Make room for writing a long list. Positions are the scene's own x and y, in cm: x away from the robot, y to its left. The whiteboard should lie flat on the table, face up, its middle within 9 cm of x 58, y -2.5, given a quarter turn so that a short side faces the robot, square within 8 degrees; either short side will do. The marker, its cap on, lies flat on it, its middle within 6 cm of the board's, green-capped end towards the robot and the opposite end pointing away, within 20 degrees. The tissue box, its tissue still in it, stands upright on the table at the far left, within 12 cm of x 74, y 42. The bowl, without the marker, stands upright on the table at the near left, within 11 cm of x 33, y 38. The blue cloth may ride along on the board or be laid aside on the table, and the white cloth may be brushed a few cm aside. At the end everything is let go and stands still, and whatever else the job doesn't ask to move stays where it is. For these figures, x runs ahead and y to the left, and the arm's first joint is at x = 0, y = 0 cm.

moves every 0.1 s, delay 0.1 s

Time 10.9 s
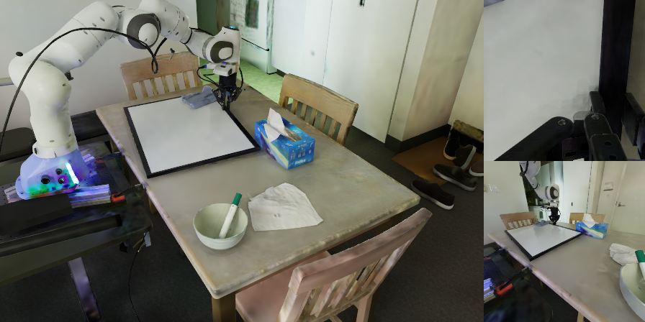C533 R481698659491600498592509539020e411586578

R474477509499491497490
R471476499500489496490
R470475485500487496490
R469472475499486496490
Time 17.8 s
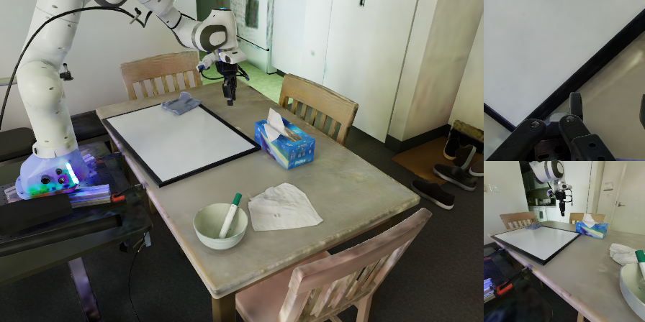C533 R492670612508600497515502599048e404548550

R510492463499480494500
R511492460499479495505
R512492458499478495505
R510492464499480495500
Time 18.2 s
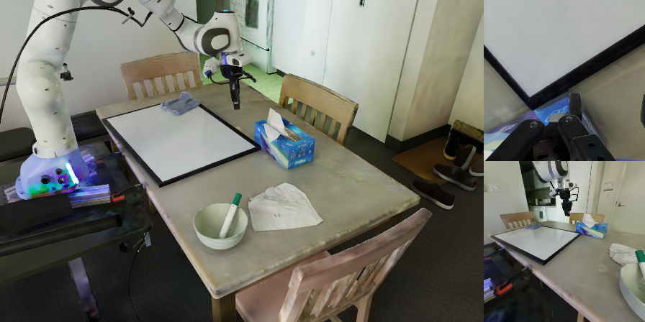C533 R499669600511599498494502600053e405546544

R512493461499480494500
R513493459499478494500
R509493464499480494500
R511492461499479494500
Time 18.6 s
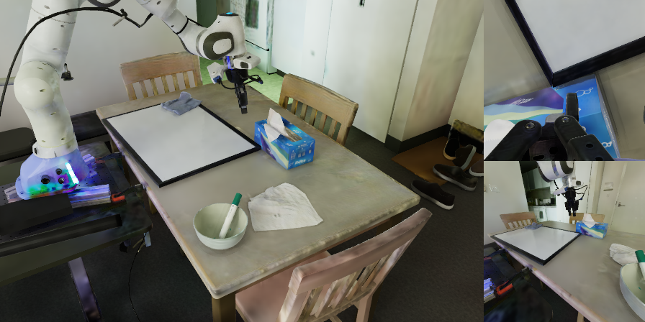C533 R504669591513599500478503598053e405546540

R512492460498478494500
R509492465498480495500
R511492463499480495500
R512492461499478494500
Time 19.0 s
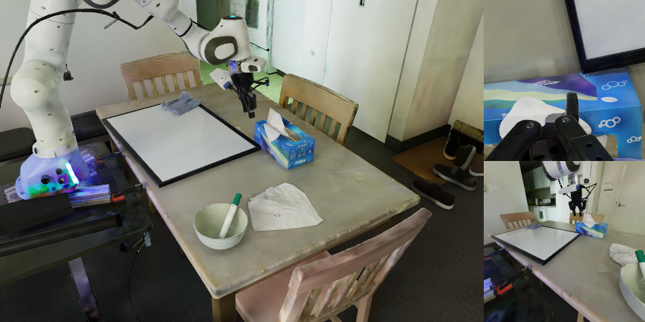C533 R509668581515599501461505592053e406545535

R510493467499481495500
R510493464499480495505
R512493464499478495505
R510493470500481495500
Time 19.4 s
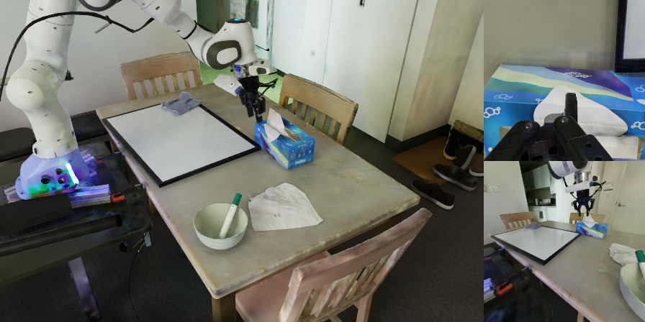C533 R515667570518598503444507582058e407545530

R512494467500480495500
R514495465500479495500
R512496471500481495500
R516496468500480495500
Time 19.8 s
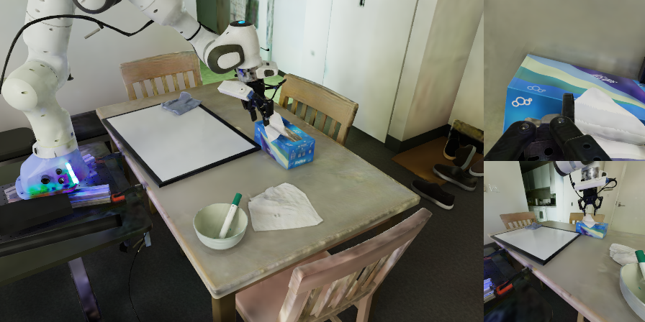C533 R519665559519598506430510570058e408545524

R519497467500479495500
R519498473501481495500
R522498470501480495500
R524498468500479495500
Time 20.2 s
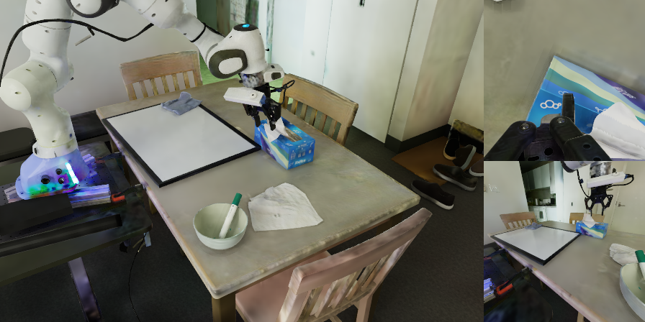C533 R523664548520598509418512556058e409546519

R521498474500482495500
R523499473500480496505
R524499474500477496505
R528500475499474496500
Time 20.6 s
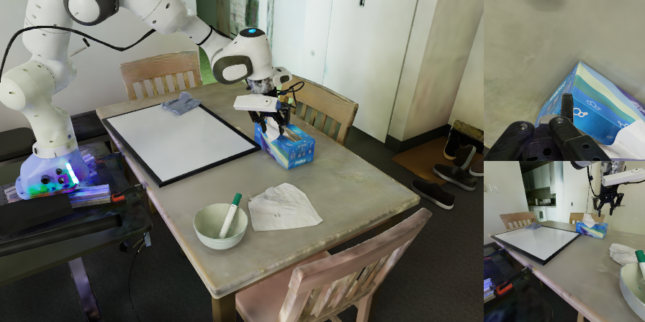C533 R530663538521597512408516536063e412549512

R531501476499472496500
R533504483499472496500
R534506488499471495500
R535508496499471495500
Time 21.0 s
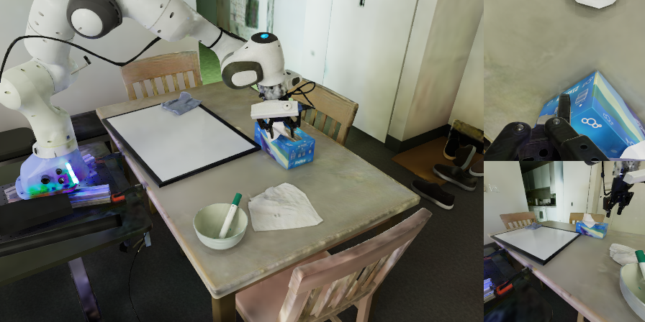C533 R538664532520596517402519510063e417556506

R535509501499471495500
R536511508498471495505
R538512513498471495505
R537513518498473495505
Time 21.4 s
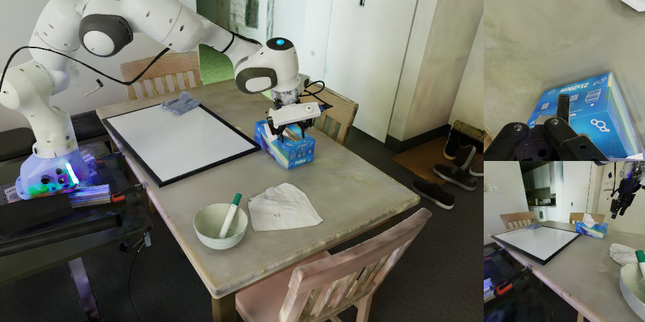C533 R546666535517596522404522483068e423565504

R535513520498476495500
R530512519498481495500
R526511518497484496500
R522509515497487496500
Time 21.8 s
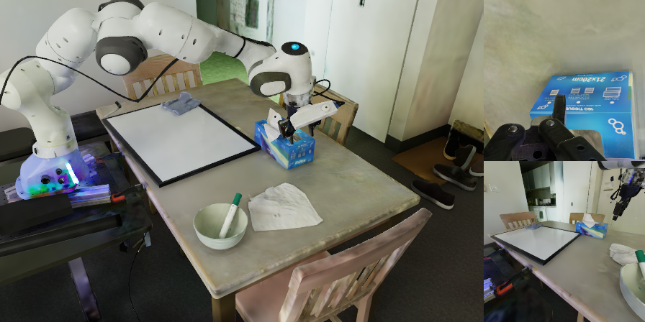C533 R552669540516595525409524467069e428573505

R519506513497489496500
R516505511498491497500
R513504508498492497500
R512504507497493497500
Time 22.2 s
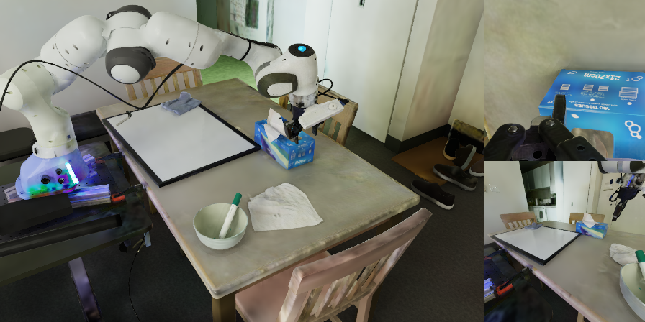C533 R556671544515595526412525459069e431579507

R511504507497493497500
R511503508497493497500
R510503508497494497500
R509502505498495498500
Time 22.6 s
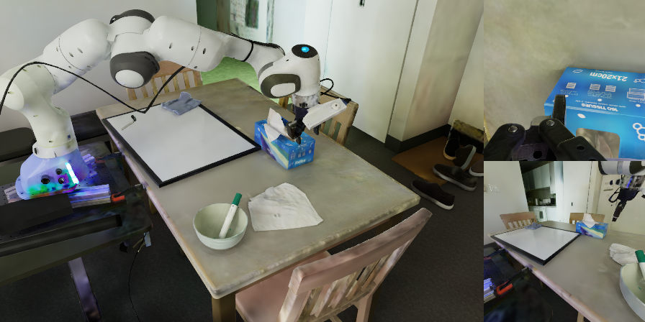C533 R558672545515595527414526455069e433582508

R507502503498496498500
R506501501498497498500
R505501501498497498500
R504500501497498498500
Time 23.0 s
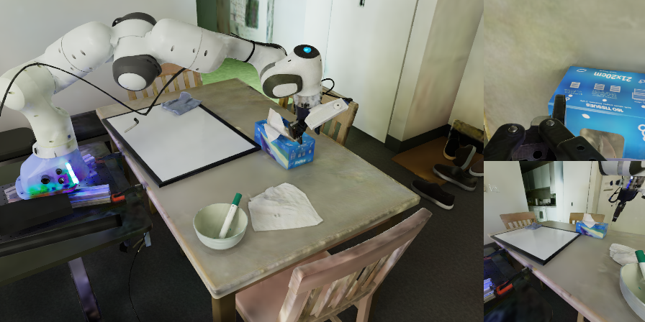C533 R558672546514595527415526454069e433584509

R504500502497498498500
R503500502498498498500
R502500502
hold
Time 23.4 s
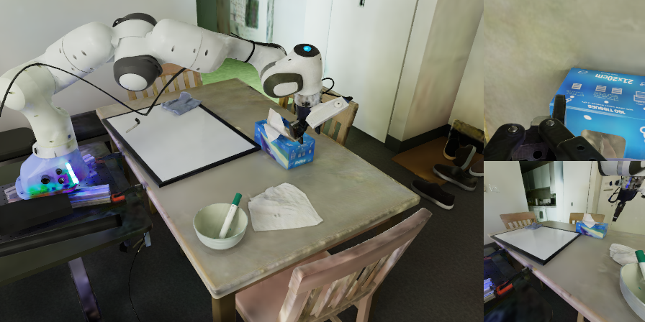C533 R559672546515596525416526452069e433584510

hold
hold
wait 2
R501513500
R501526502
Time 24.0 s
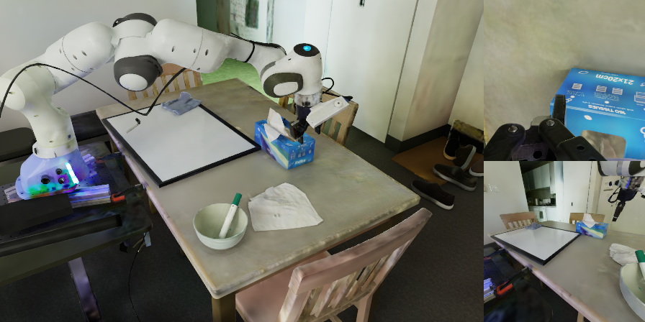C533 R559672546515596525416526452069e434585510

R500540503
R500548504500500499500
R500538503
R499532505
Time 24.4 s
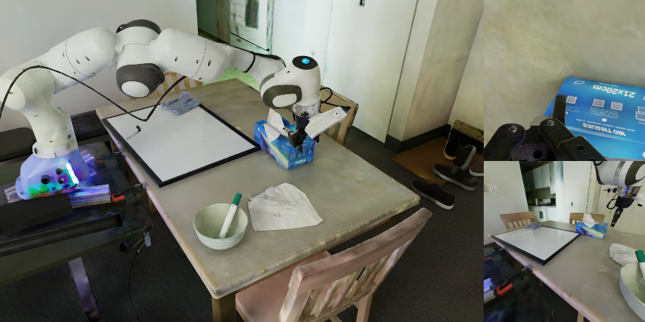C533 R559684548515595527417527452069e435590510

R499527505499500498500
R497519509
R493515513
R489510516
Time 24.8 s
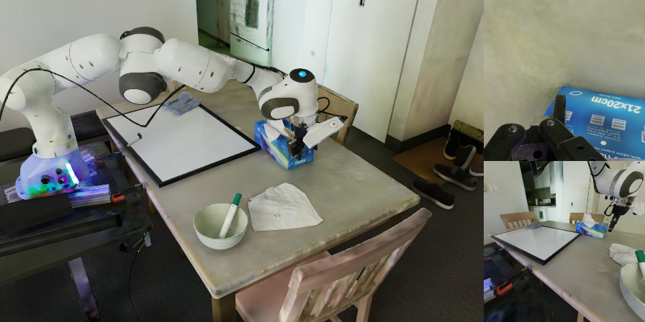C533 R559691550517595528417529452069e436594510

R486506517
R482503518498503501500
R477501518497505502500
R470498524497507503500
